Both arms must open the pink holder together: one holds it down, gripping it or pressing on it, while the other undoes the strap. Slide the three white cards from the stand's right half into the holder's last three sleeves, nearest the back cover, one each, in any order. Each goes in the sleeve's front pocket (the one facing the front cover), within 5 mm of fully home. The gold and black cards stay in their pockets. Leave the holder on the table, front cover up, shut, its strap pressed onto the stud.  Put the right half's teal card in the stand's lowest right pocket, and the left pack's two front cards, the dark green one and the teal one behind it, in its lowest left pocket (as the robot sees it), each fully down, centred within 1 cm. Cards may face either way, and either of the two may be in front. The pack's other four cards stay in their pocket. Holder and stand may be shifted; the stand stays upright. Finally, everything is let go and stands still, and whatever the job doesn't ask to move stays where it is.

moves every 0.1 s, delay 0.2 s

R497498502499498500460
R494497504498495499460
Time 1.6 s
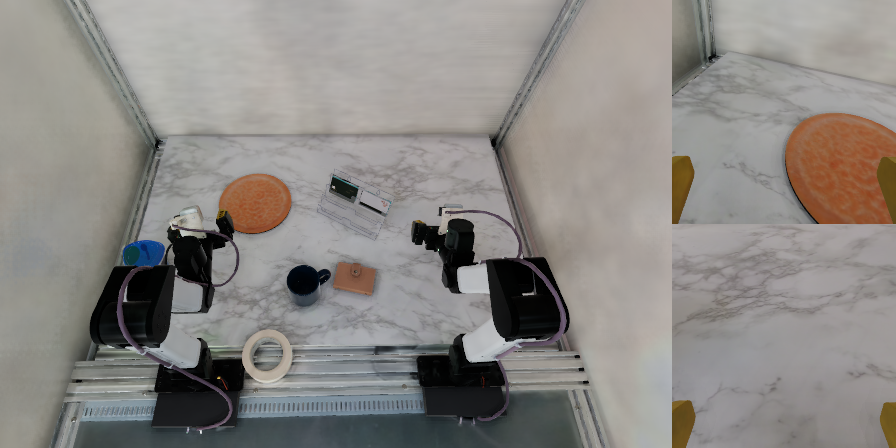C559 R575723389498549587600504500093 L418706383482518597597487521093

R486491509495489498460
R478483515494482497460
R470474521494476497464
R466473519493473497484
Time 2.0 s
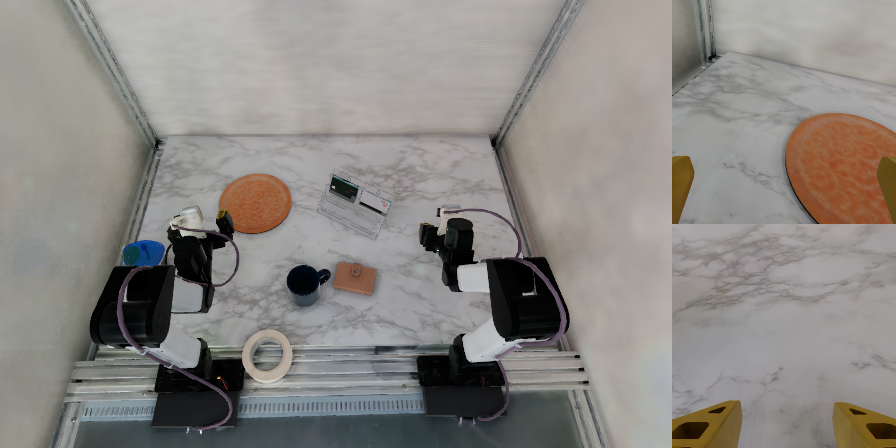C559 R573724390494554584600503505025 L418706383482518597597487521093

R465477515490472496500
R465480511489471496500
R464484509487470496500
R464490507485470496500
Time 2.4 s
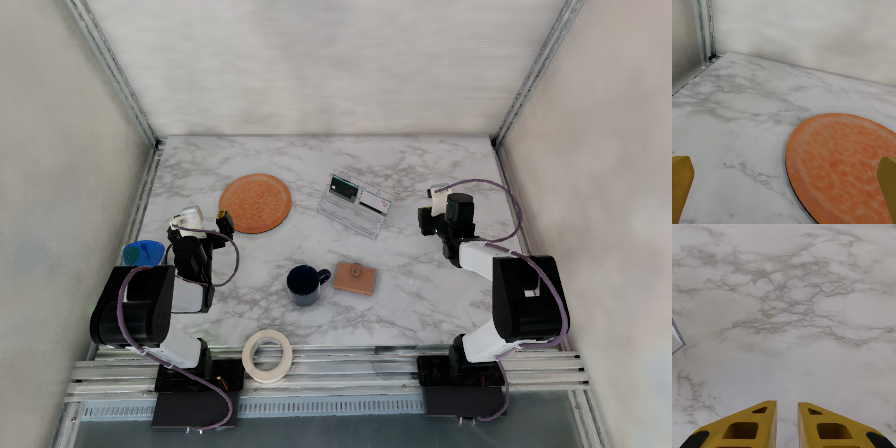C559 R565714398478559578596501527009 L418706383482518597597487521093

R463495505484469496500
R462495502484469496500
R460494501484468496500
R460492501484469497500
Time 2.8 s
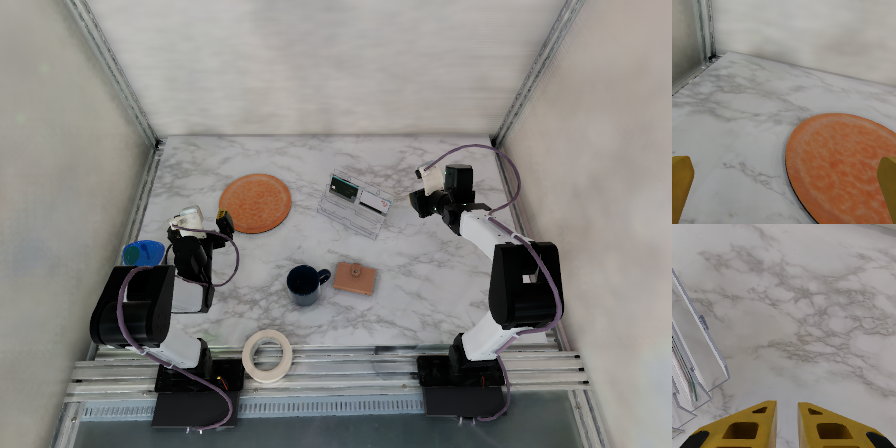C559 R556708405463568564587500550009 L418706383482518597597487521093

R461493500484469497500
R462495497484469497500
R472501490486477499500
R473504488487480499500
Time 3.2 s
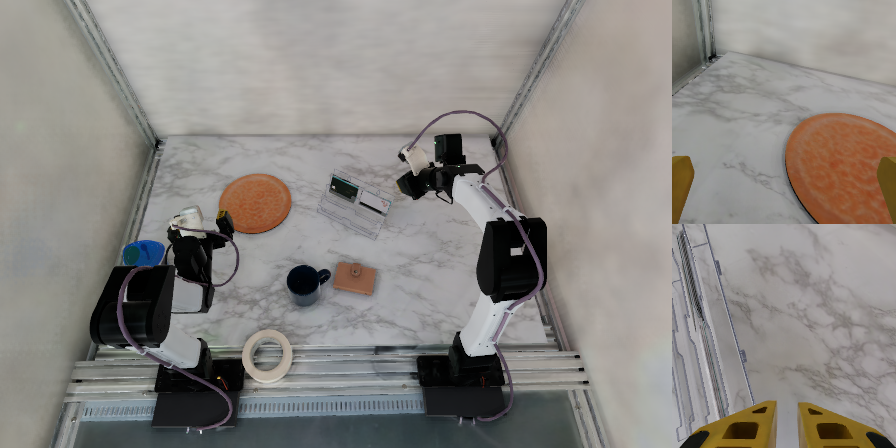C559 R546703412453575545571502571009 L418706383482518597597487521093

R475505487487483500500
R473501495490484501500
R479501493492487502500
R482502491492490502500
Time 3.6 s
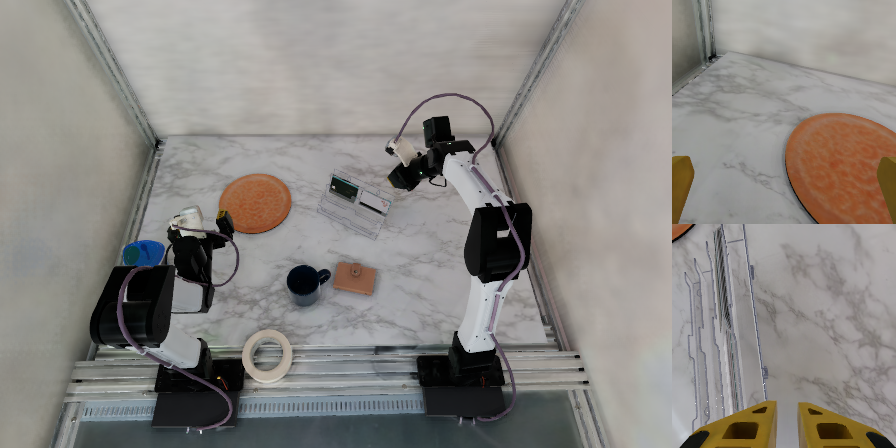C559 R540704413449580532560506580009 L418706383482518597597487521093

R484502492493491502500
R482501495494492502500
R482502495494492502500
R482502494494492502500
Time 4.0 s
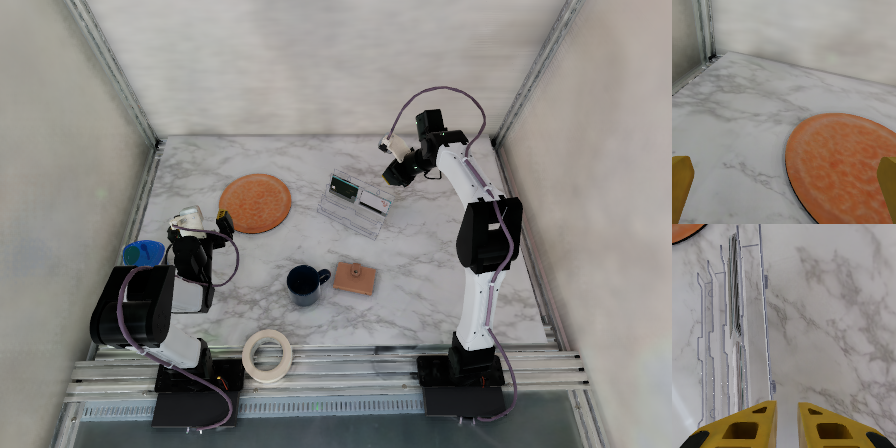C559 R537704414449582527556508583009 L418706383482518597597487521093

R484502495495493502500
R484502495495493503500
R486502493495494503500
R488502493495495503500
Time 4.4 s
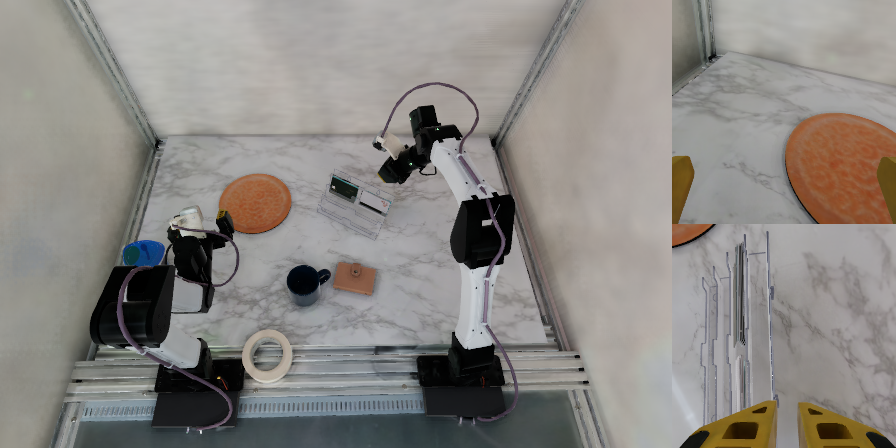C559 R534704415448582524553509584009 L418706383482518597597487521093

R490502491496495503500
R491501492496495503500
R491501493496495503500
R491501493496496503500
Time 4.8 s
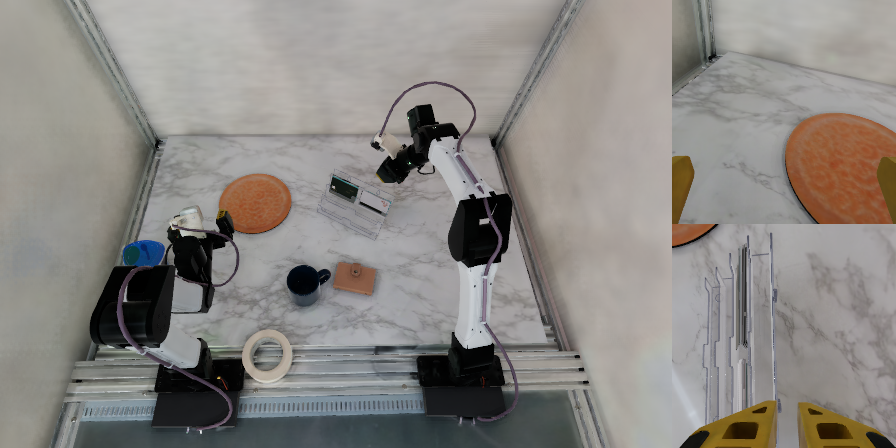C559 R534704415448583523552509585009 L418706383482518597597487521093

R492502494497496503500
R494502494498498502500
R497500497
hold
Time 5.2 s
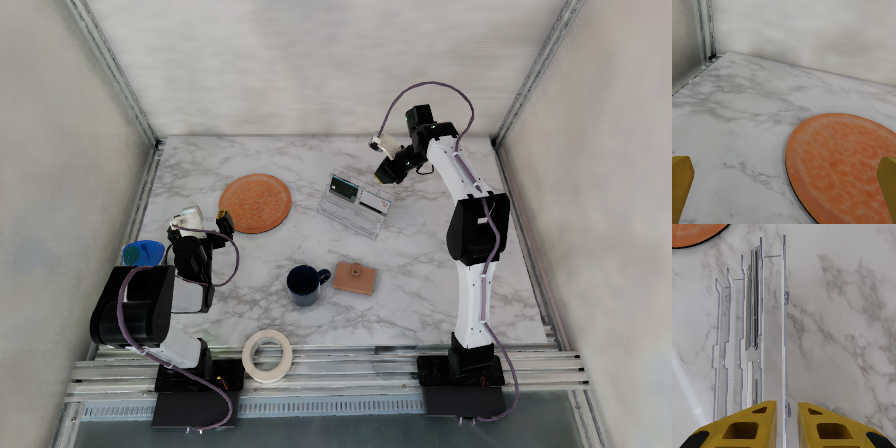C559 R532704414446582519549513586009 L418706383482518597597487521093

hold
hold
hold
R500507501
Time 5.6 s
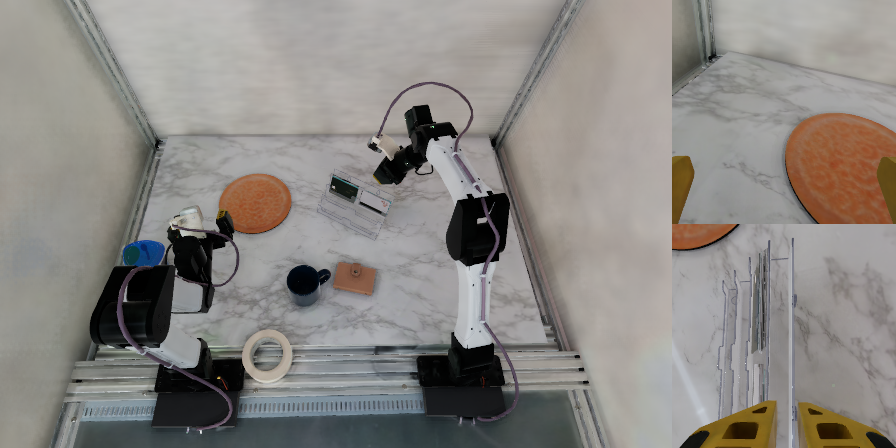C559 R531704413445582518549513586009 L418706383482518597597487521093

R499511501
R499515502
R498512503
R498510505
R498511506
R498513505
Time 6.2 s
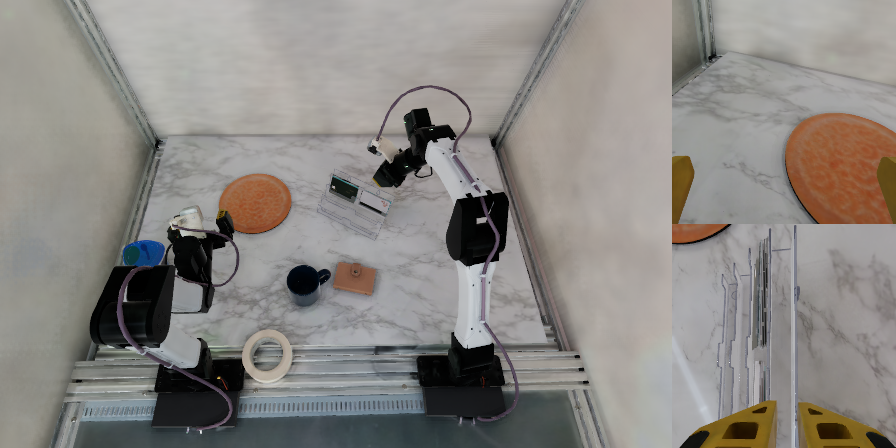C559 R531707413445582517549514586009 L418706383482518597597487521093

R498515505
R497515506
R498513505
R498510505
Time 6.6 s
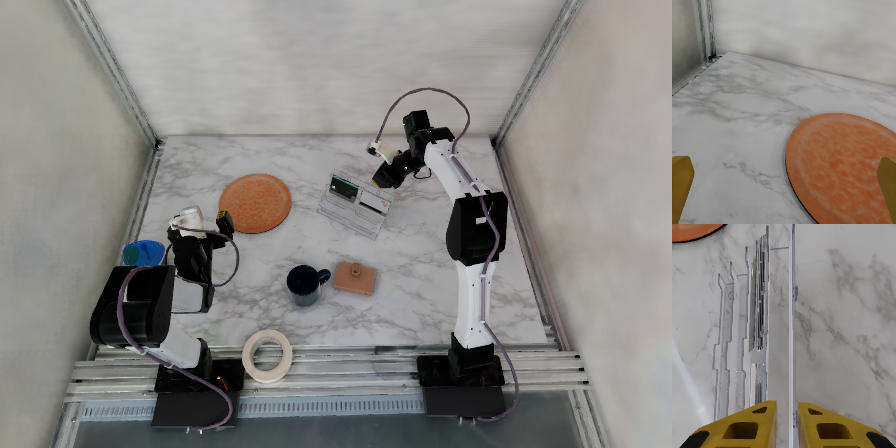C559 R531709413445582517548514586009 L418706383482518597597487521093

R499508504
R499507504
R499507504
R499507503
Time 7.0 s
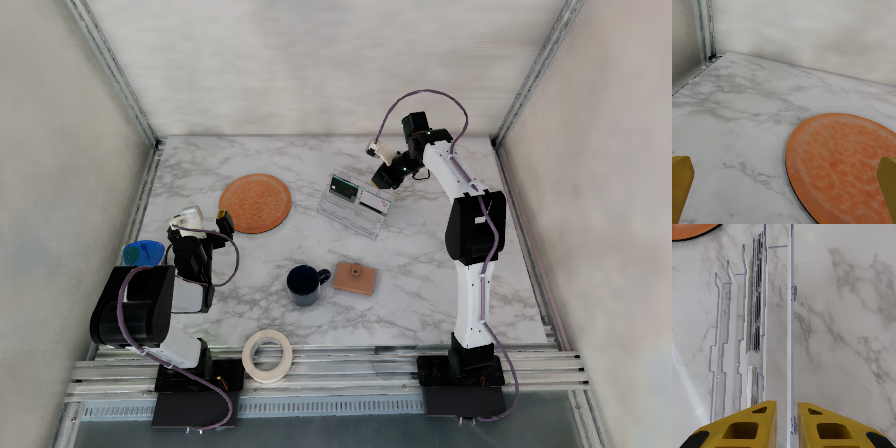C559 R530710413445582518548514587009 L418706383482518597597487521093

R500506503
R500504502
R501502502
hold
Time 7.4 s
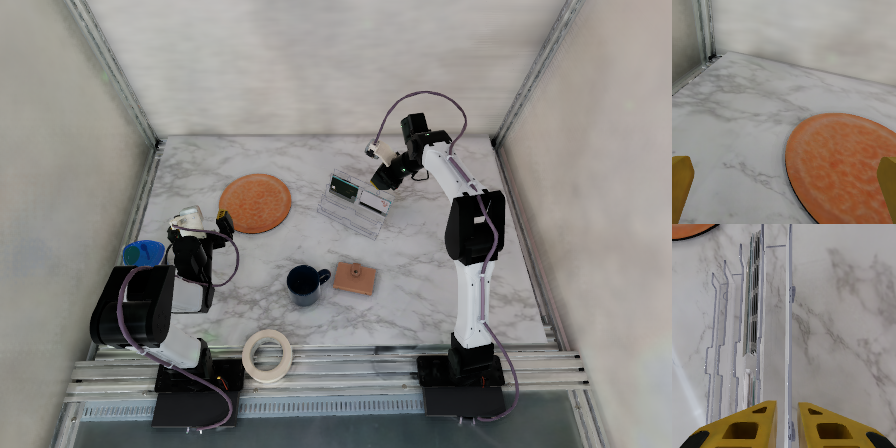C559 R530711414445582518548513587009 L418706383482518597597487521093

hold
hold
hold
R501503499
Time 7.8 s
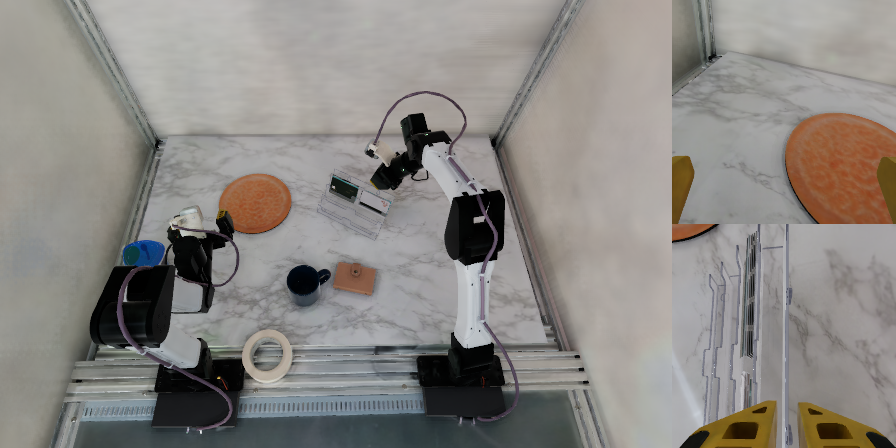C559 R530711414445581518549513586009 L418706383482518597597487521093

R501506499
R501508499
R500506501
R500505502
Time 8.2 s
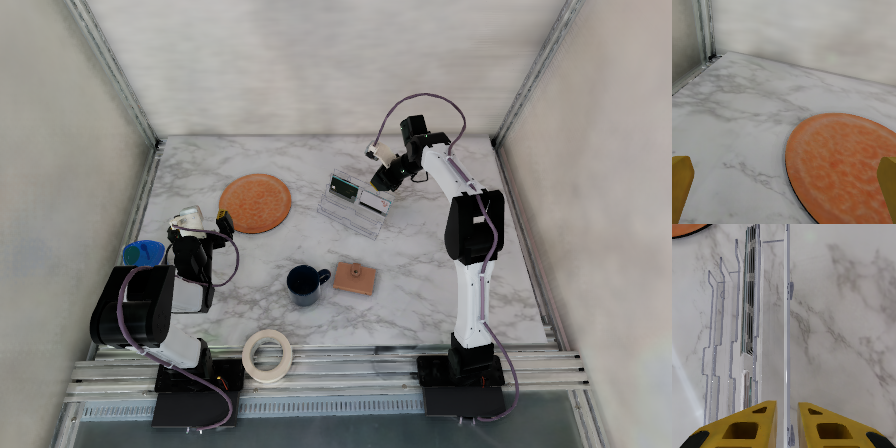C559 R530713413445582517549515586009 L418706383482518597597487521093

R499505502
R499504501
hold
R500498502
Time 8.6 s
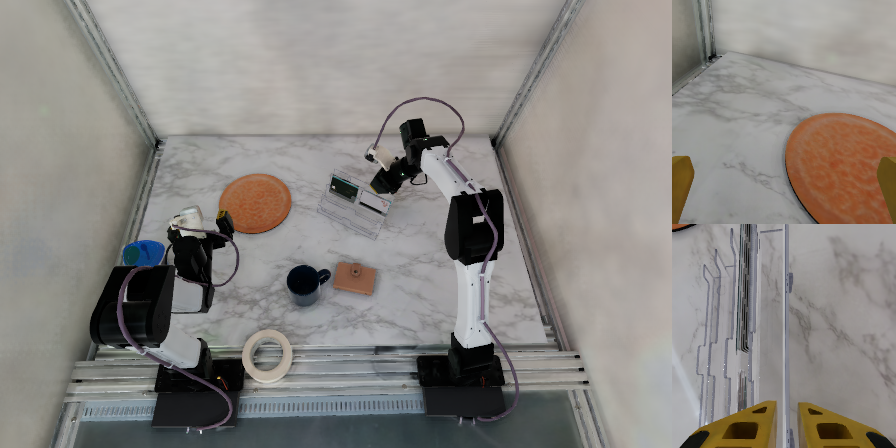C559 R530716413445582517549515586009 L418706383482518597597487521093

R500497502
R500497501
R501497501
R501498501
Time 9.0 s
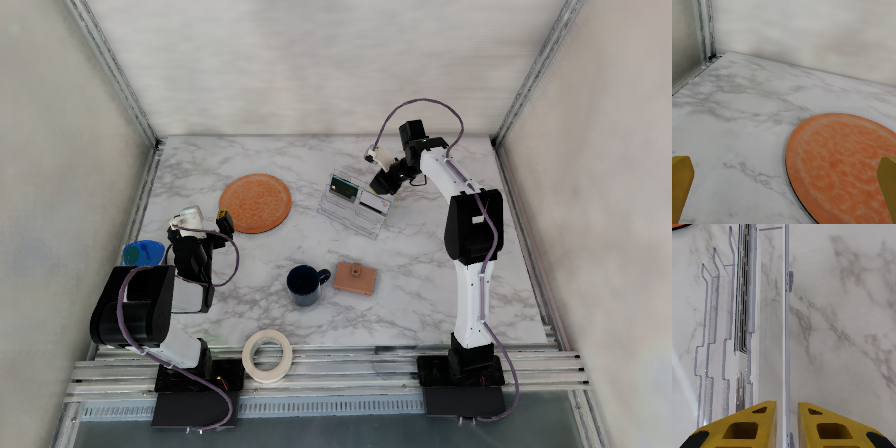C559 R530716414445582518549514586009 L418706383482518597597487521093

R501498501
R500498501
R500497501
R500497500
R500498500
R500497500
R500497500
R500497500
R500497500
R500498500
R500497500
R500498500
R500498500
R500498500
R500498500
R500498500
R500498500
R500498500
R500498500500500500495
R500498500500500500495
R500498500500500500495
R500498500
